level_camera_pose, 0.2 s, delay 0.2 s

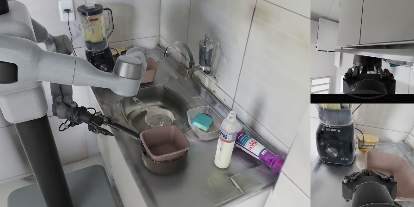R -143 749 1334, -20 61 77, 91 -17 37, 4. L -172 792 874, 87 10 -49, 48 9 87, 47. Camera 838, 0 59 80, 100 0 0
R464687584480561577591483537004 L457698469587510451548509587047

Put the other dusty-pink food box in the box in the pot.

R466679582481560578591482536000 L457698469587510452548509587048
